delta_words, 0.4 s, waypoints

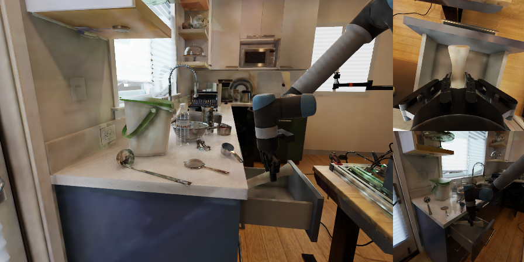R 283 337 713, 18 98 2, 7 0 -100, 34. Camera 294, 0 23 97, 100 0 0

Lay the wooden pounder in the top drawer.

R left 32 down 61 away 7 tipnear 1 tipleft 16 close 34
